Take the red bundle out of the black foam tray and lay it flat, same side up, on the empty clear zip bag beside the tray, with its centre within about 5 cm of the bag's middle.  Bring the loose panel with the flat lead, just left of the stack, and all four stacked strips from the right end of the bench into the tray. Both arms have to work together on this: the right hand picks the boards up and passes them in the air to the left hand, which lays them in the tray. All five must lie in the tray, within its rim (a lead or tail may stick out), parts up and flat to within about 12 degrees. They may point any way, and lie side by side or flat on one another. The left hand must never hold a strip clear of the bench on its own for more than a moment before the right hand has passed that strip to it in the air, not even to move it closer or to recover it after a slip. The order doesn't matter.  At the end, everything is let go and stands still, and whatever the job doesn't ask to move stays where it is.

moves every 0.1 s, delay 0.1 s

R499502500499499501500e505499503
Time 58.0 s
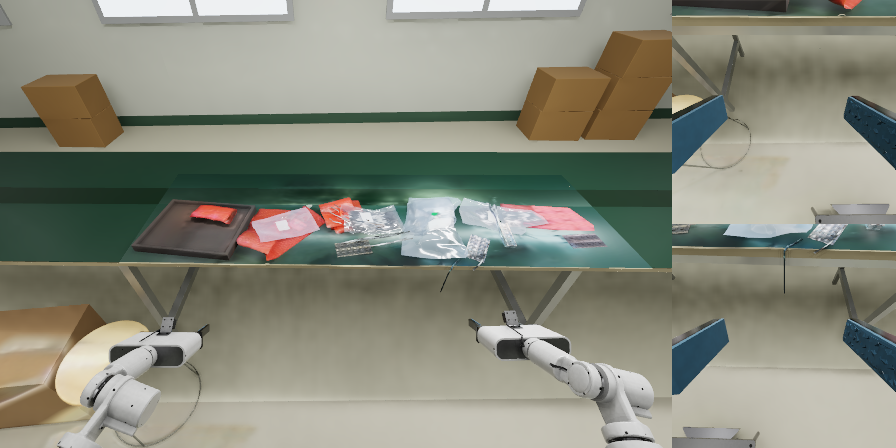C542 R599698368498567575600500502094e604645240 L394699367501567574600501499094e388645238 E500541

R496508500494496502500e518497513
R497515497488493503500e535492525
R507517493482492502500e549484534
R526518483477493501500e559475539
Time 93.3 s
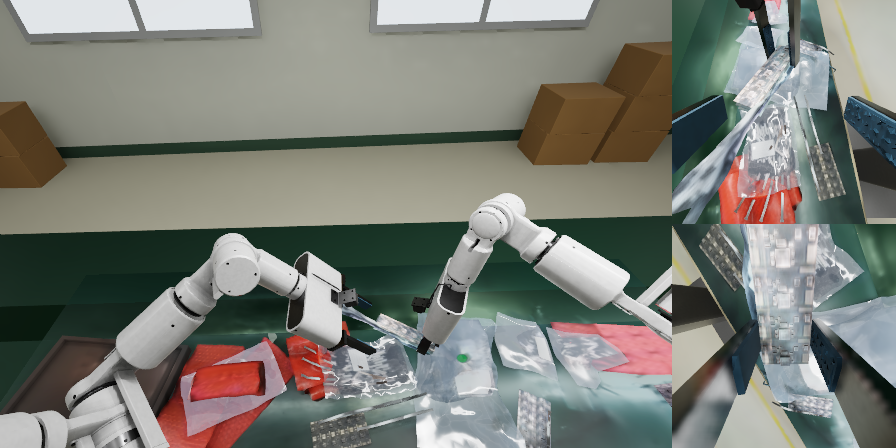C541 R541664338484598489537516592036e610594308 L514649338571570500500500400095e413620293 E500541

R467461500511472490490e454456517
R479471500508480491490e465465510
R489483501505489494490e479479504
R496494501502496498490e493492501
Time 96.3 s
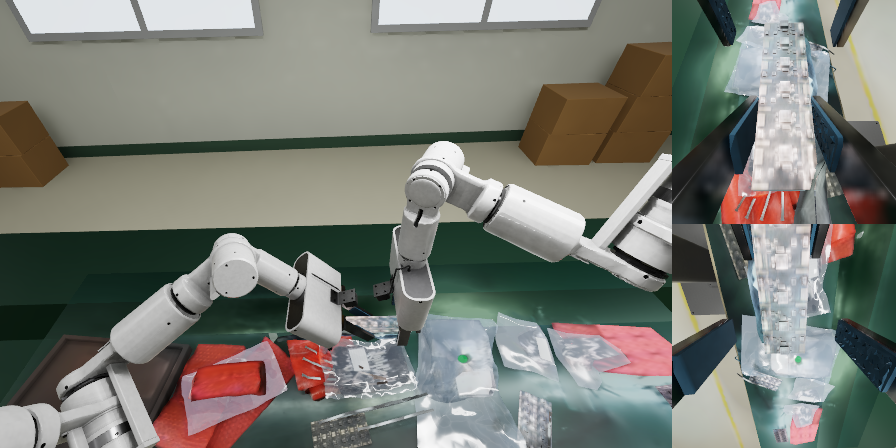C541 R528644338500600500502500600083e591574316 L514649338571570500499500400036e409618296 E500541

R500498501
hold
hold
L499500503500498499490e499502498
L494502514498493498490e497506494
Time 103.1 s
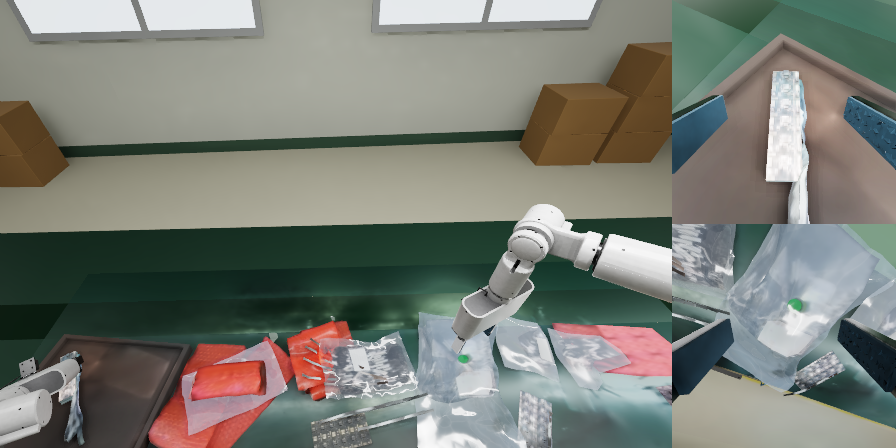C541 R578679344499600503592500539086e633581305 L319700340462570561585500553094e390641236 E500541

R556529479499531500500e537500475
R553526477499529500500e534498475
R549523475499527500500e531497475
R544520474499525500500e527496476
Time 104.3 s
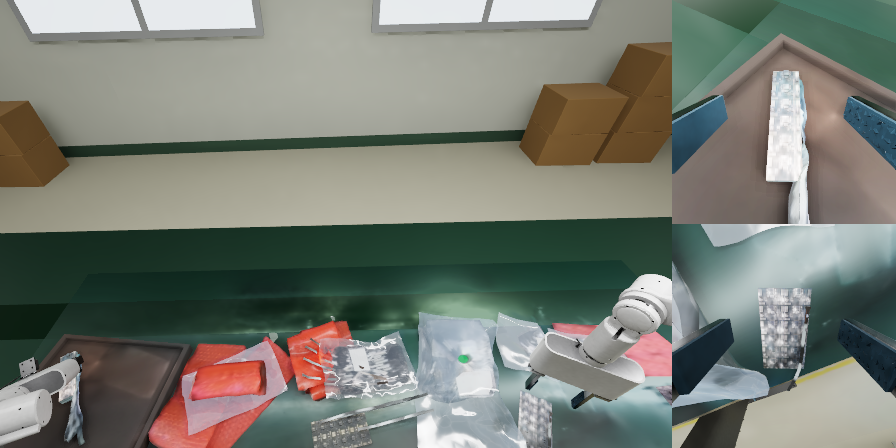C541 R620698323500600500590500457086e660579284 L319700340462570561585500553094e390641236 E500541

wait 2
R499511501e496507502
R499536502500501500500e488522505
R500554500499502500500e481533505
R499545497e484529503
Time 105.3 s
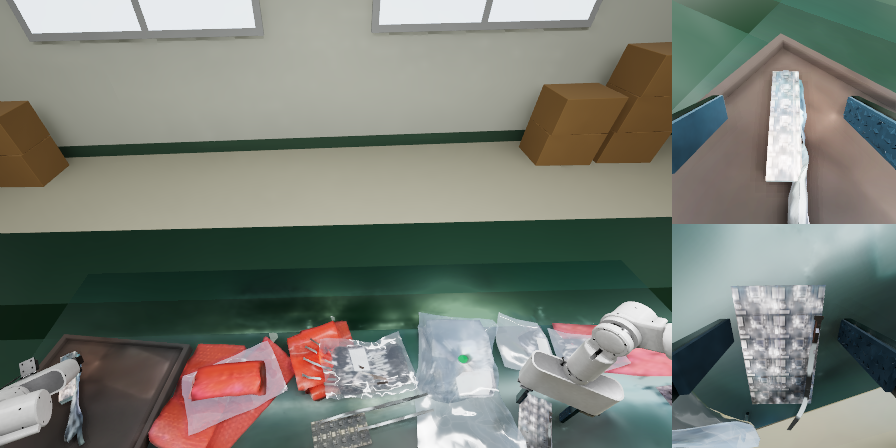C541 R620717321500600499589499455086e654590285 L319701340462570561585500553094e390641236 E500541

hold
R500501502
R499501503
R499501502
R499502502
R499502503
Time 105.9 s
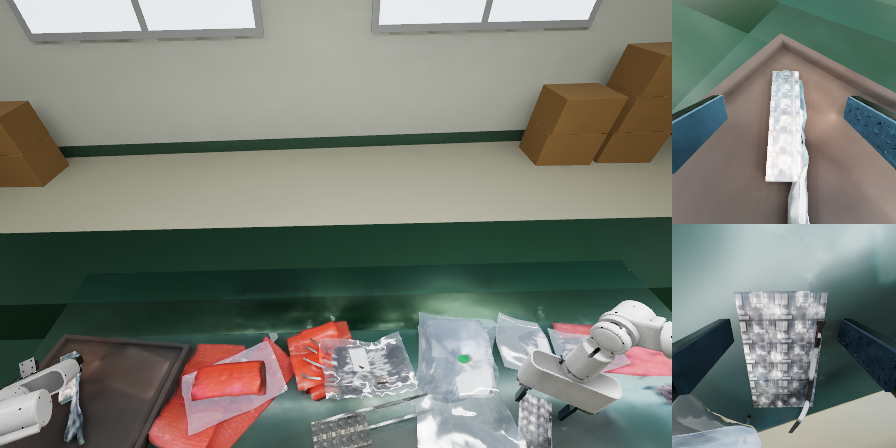C541 R620717323500600499589499455086e653590285 L319701340462570561585500553094e390641236 E500541

R499501503
R499501502501500500500
hold
hold
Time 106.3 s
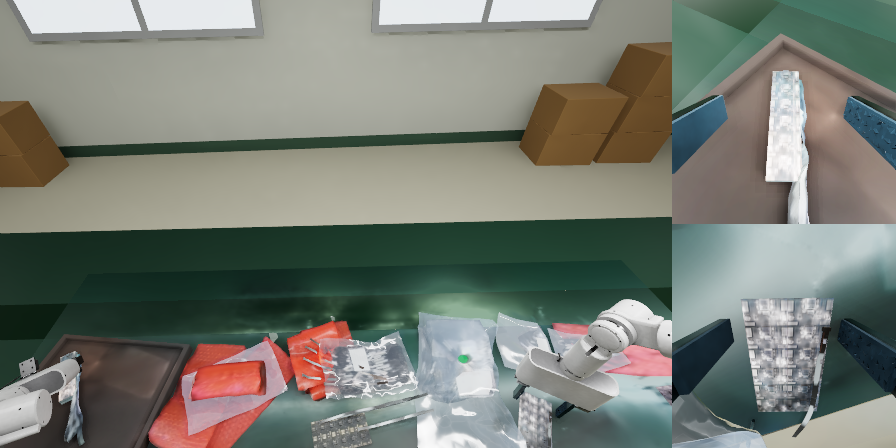C541 R620717324500600500589500454086e653591286 L319701340462570561585500553094e390641236 E500541

hold
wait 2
R500503498
R500505496499499500500
R500504497
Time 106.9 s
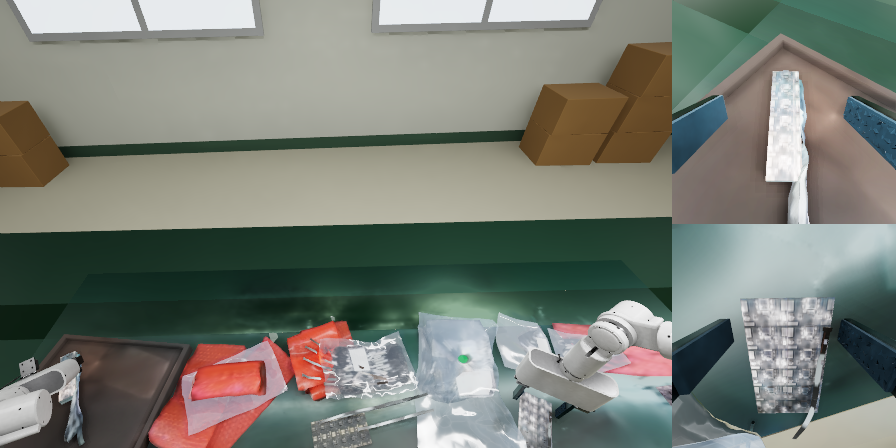C541 R620718324500600500589500455086e652591286 L319701340462570561585500553094e390641236 E500541

R499503499
R500502500500500500473
R500501500500500500473
R500500500500500500483
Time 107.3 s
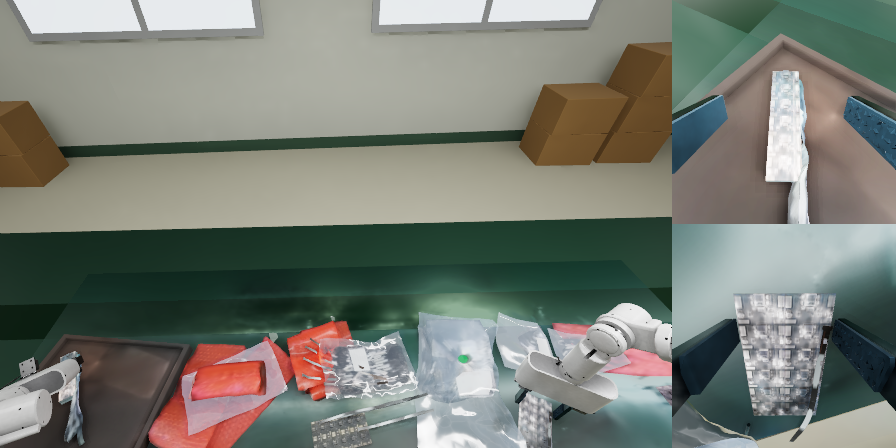C541 R620719323500600500590500455074e652592286 L319701340462570561585500553094e390641236 E500541

R500500500500500500488
R500500500500500500488
R500500500501500500488
R500498500
R500496500
R504496500
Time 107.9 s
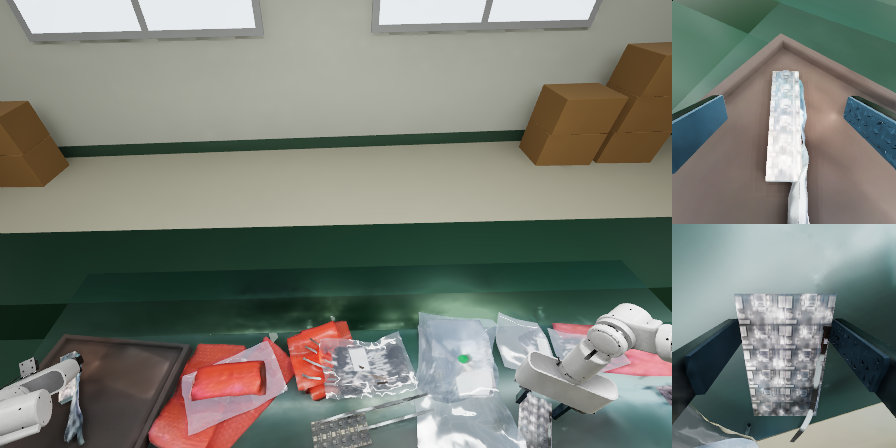C541 R619719323500600500590500456072e652592285 L319701340462570561585500553094e390641236 E500541

R509497499
R512497498
R512497498
R506492499
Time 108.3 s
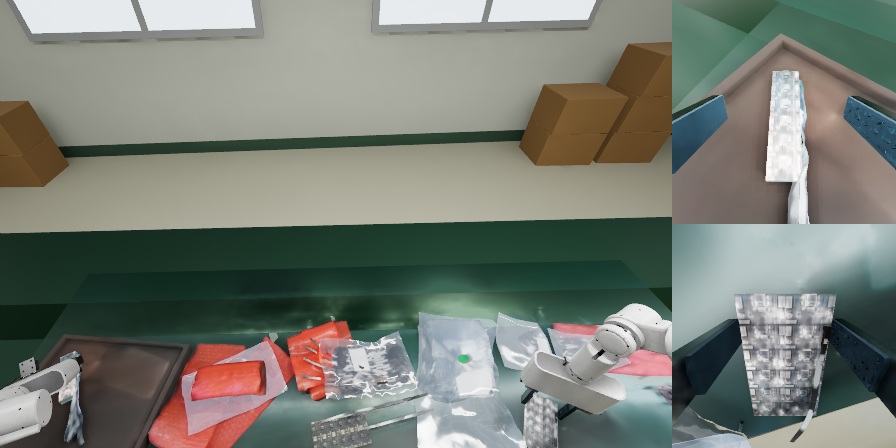C541 R623718322500600500589500455071e654590284 L319701340462570561585500553094e390641236 E500541

R502488500
R500487501
R501487500
R501487500
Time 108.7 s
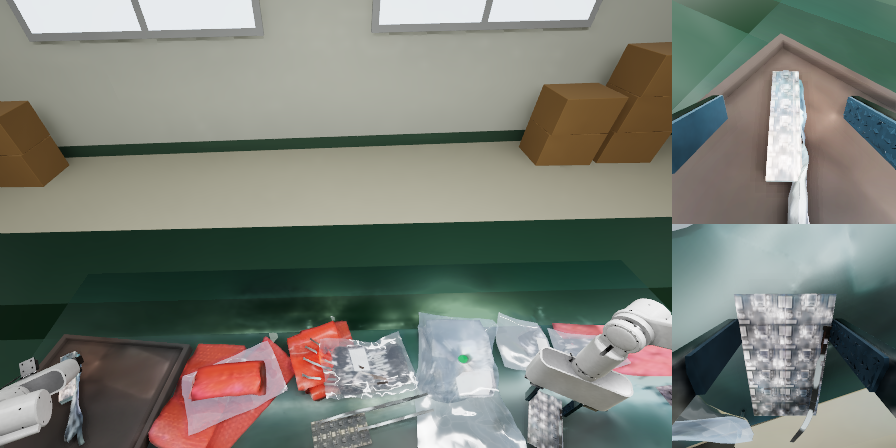C541 R624714323500600501590500456071e656588283 L319701340462570561585500553094e390641236 E500541

R501487500
R500487501
R500487501
R500487500
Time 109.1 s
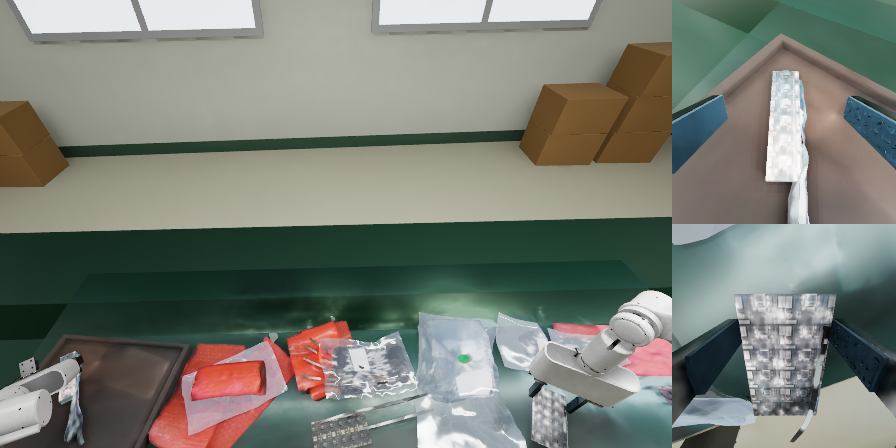C541 R624708323500600501590500456071e658584283 L319701340462570561585500553094e390641236 E500541

R501487500
R501487500
R500487500
R500487500
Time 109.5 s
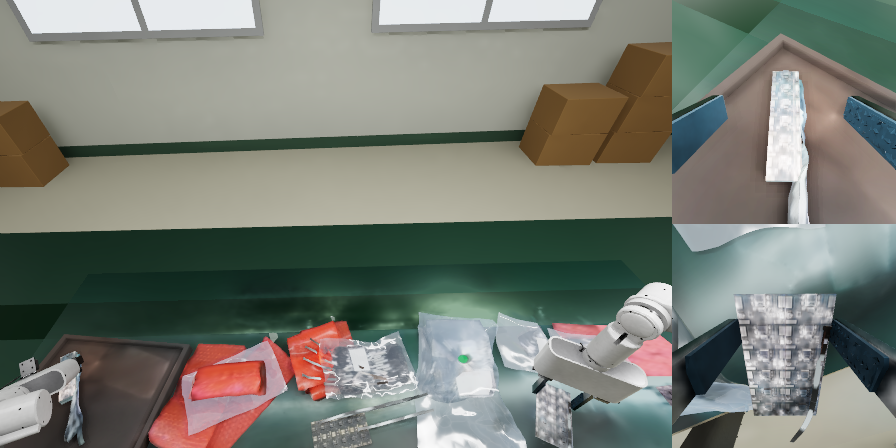C541 R624702323500600501590500456071e660580282 L319701340462570561585500553094e390641236 E500541

R500487501
R501492501
R501498500
hold
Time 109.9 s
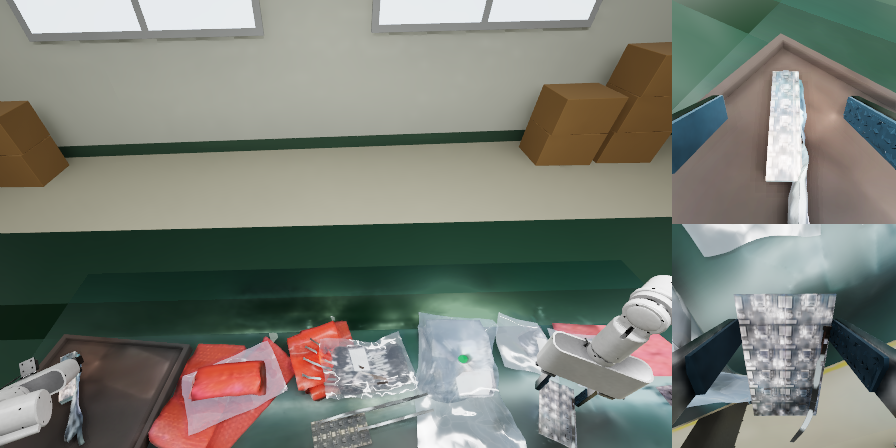C541 R624698323500600501590500456071e661578282 L319701340462570561585500553094e390641236 E500541

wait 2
L505500504500501499500e501500501
L520500515500504498500e502500505
L541500530501508496500e503501510
L562498544501512494500e505501516
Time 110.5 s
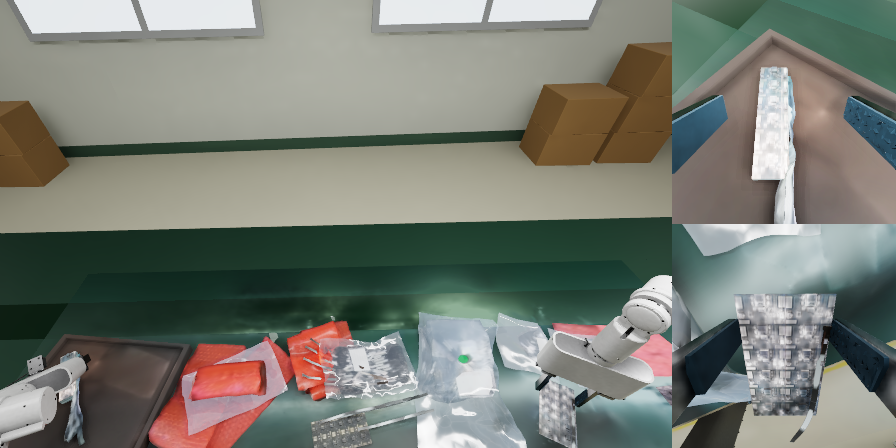C541 R624698323500600501590500456071e661578282 L325701344466571562587498550094e390641237 E500541

L582495553502516492500e506500522
L599488558502520492500e508499526
L615481558502523492500e509498530
L628473555503525492500e510497533
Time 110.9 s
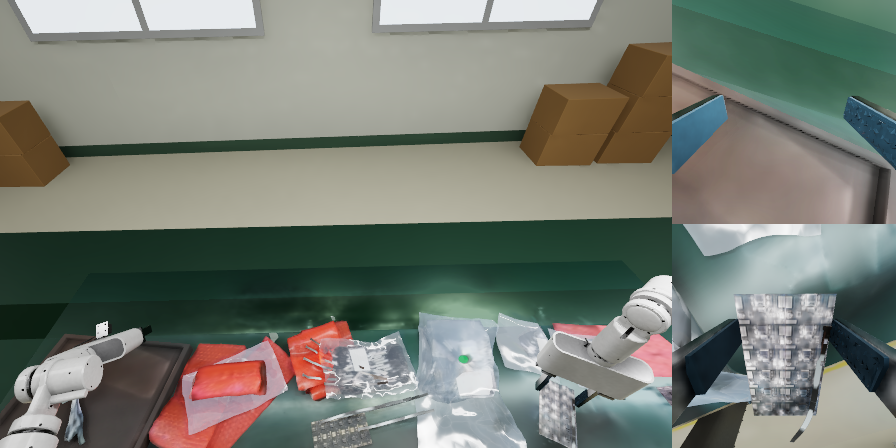C541 R624698323500600501590500456071e661578282 L362698366491572569596488526094e393641246 E500541

L638465545503528493500e512495535
L643457533503530494500e513493537
L645452518503532496500e514490538
L641449502504533498500e516488537
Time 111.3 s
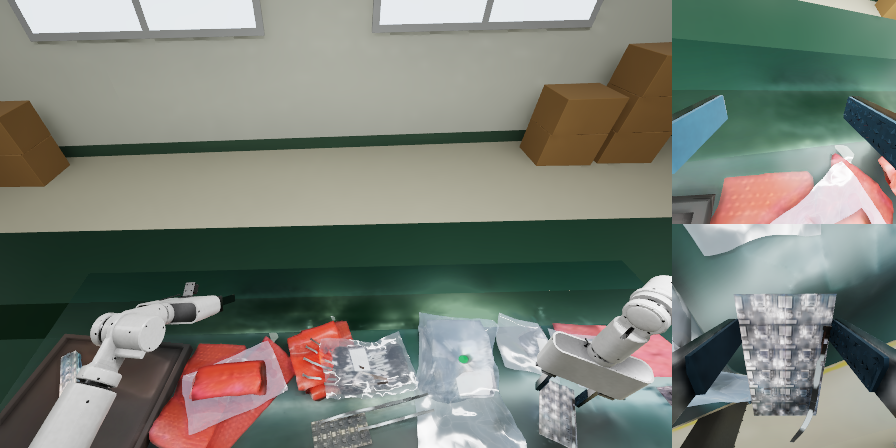C541 R624698323500600501590500456071e661578282 L420683383527569568596478484094e398639261 E500541

L634448487504532500500e517487536
L623451474505532502500e517485534
L609456463506531504500e517484531
L594462455506529505500e516483529
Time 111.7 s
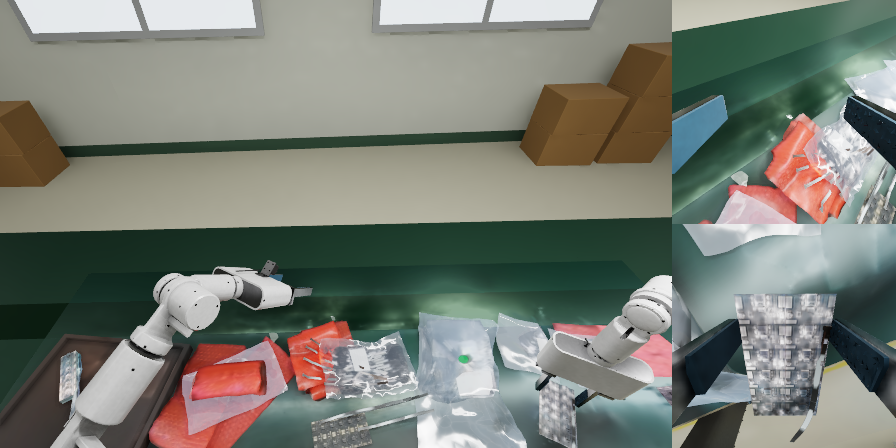C541 R624698323500600501590500456071e661578282 L470664378553566554581481444094e404634274 E500541

L579468452506527506500e515483526
L563476452505524507500e515484523
L548482456505520507500e513485518
L535487464505516506500e510488514
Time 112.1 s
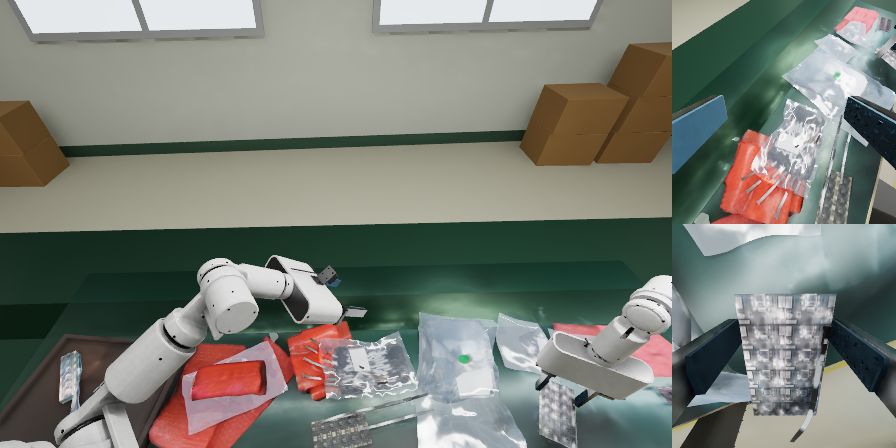C541 R624698323500600501590500456071e661578282 L506650356565568534551494414094e410627285 E500541

L523492473504512504500e508491510
L512496484502507503500e505495505
L505499494e503497503
hold
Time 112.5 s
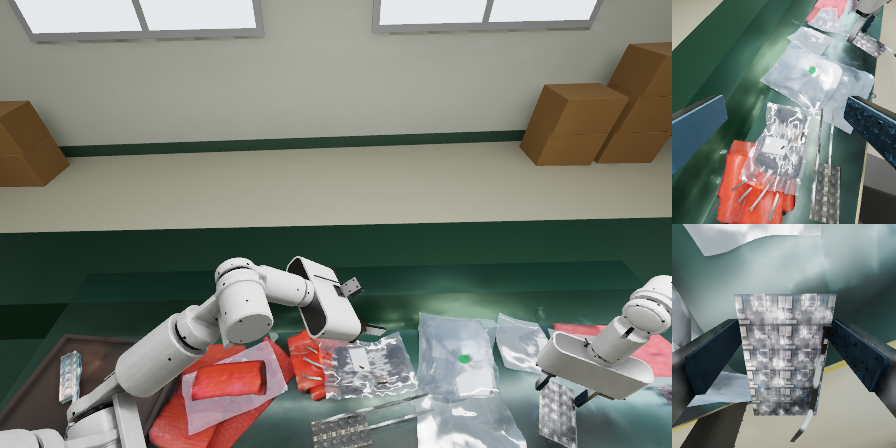C541 R624698323500600501590500456071e661578282 L515647346566570527538501407094e413623289 E500541

hold
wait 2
R496498504e497501503
R487495516500503500490e490503511
R475490531502507500490e481505521
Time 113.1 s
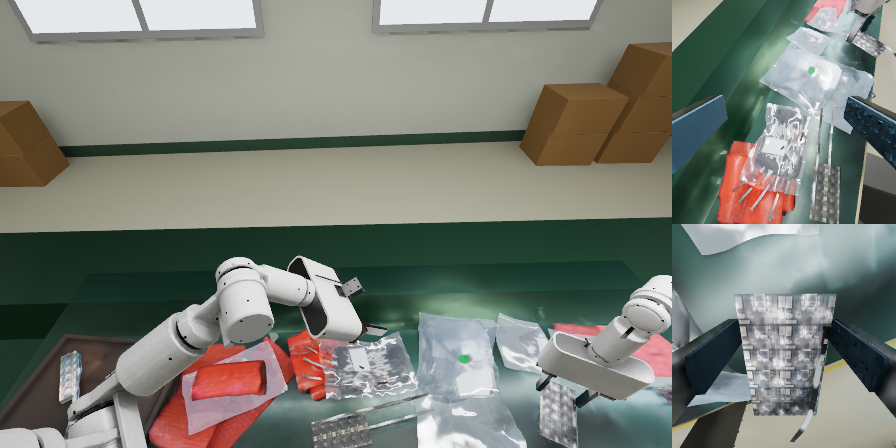C541 R623698323500600500589500455071e660578283 L515647346566570527537501407094e414623289 E500541

R459483544503510500490e471506530
R446475551503512500490e461505537
R434467553503514500490e452503540
R424460550503515501490e444500540
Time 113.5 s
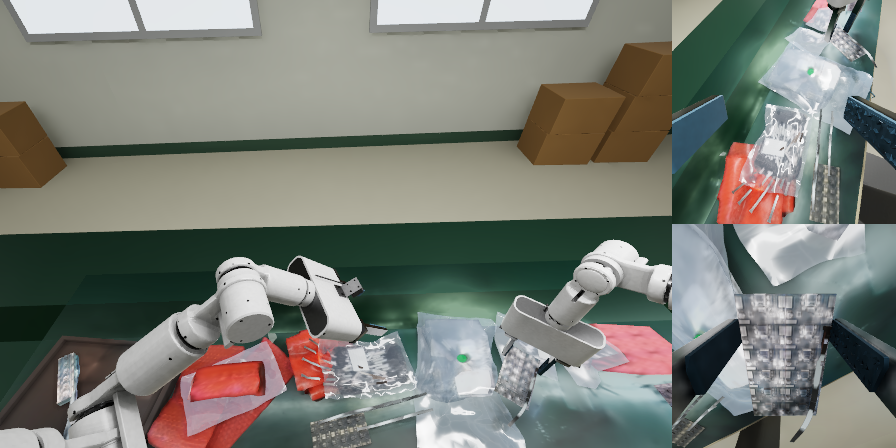C541 R605689342500600504580502440071e647580295 L515647346566570527537501407094e414623289 E500541

R416455542502516502490e438496538
R413451531501517502490e433491534
R413448518500517502490e432488528
R416448506498516502490e432486521
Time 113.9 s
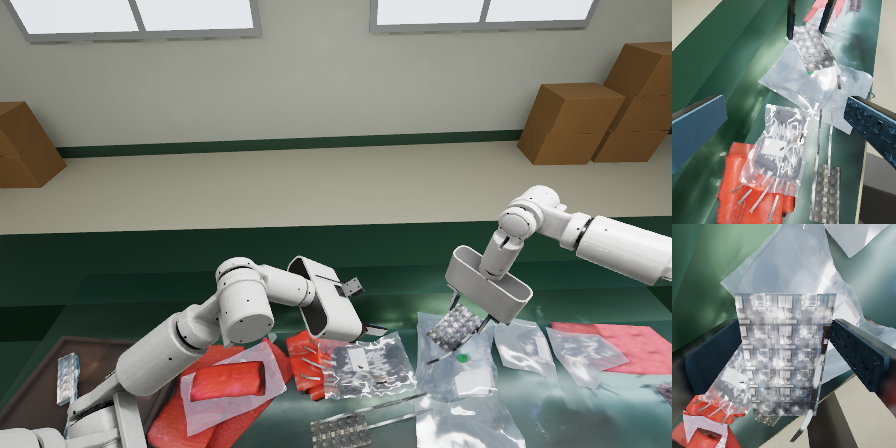C541 R570670358500600506561505421072e622578310 L515647346566570527537501407094e414623289 E500541

R423452495497515501490e436484514
R433458487497512500490e443484508
R446466484497509500490e454486503
R462475486498507500490e466490501
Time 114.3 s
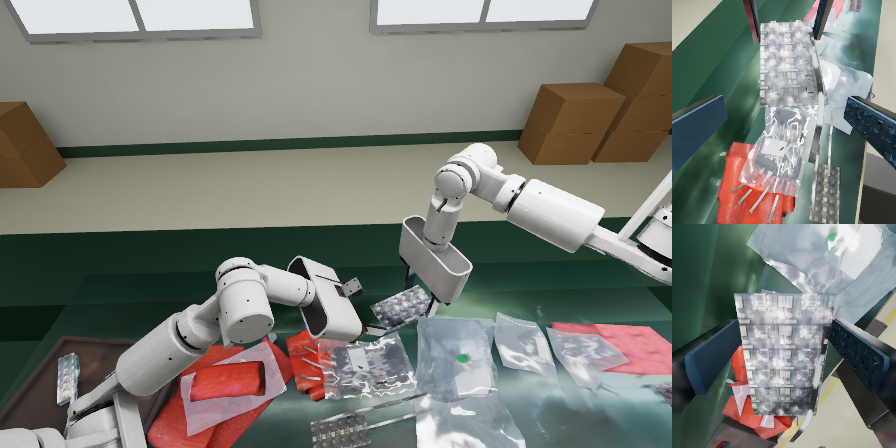C541 R543653357499600502544502410072e599573316 L515647346566570527537501407094e414623289 E500541

R478485491499504500490e481494500
R491494496e492497500
R499499499
hold
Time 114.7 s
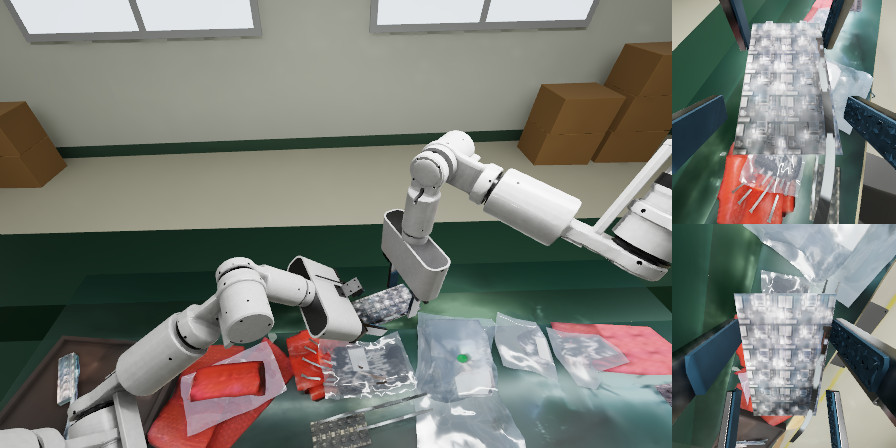C541 R532646353499600500538500408072e589570316 L515647346566570527537501407094e414623289 E500541

hold
hold
hold
R499499500 L499500500500500500492
R497499501 L500500500500500500492
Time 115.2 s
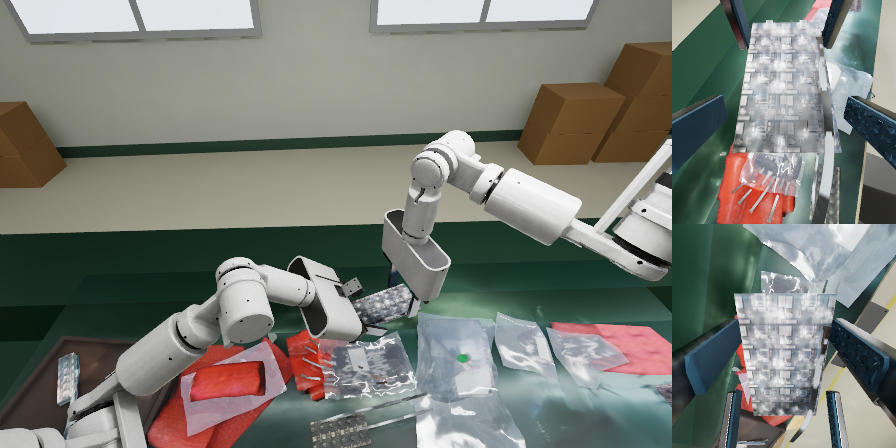C541 R532646353499600500538500407072e589570316 L515647346566570527537501407093e414623289 E500541

R498500501
L500500500500500500471
L499500500500500500472e495498504
L500500500500500500482e495498504
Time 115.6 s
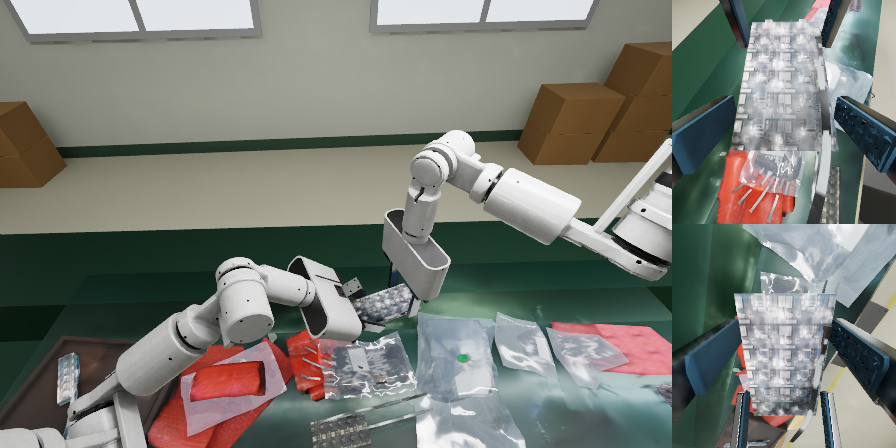C541 R532646353500600500537500407072e589570316 L515647346566570527537501407075e413623289 E500541

L500500500500500500489
L500500500500500500489
L500500500500500500489
R500500500500499500514
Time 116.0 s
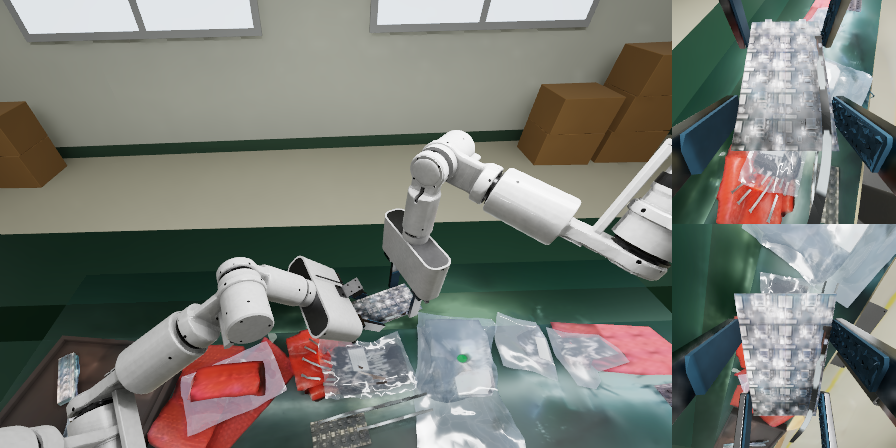C541 R533646353500600500537500407072e589570316 L515647346566570527537501407072e413623290 E500541

R500500500500499500509
hold
hold
hold
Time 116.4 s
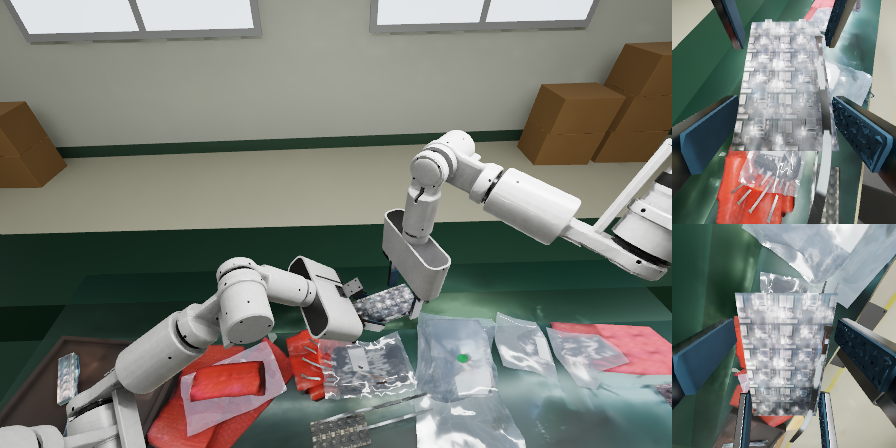C541 R532646353500600500538500407080e589569316 L515647346566570527537501407072e413623290 E500541

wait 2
R500495500500500500505
R500490500500500500505
R499488500
R500488500
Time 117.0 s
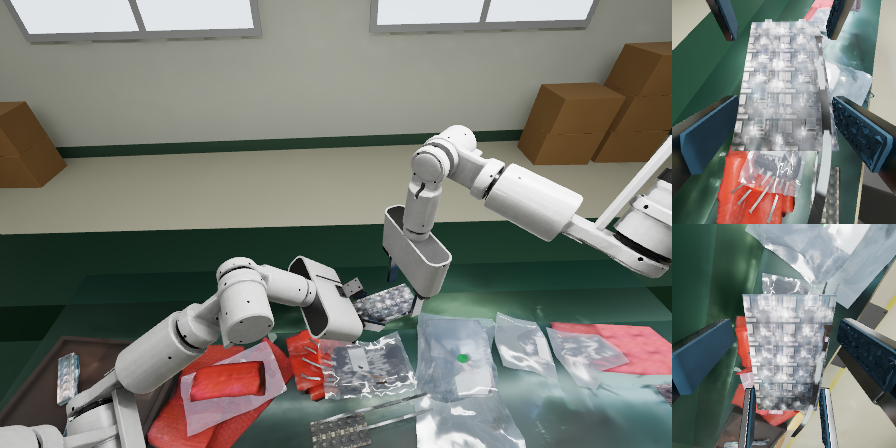C541 R533644354500600501538500407085e589568316 L515647346566570527537501407072e413623290 E500541

R500493500
R500498500
hold
hold
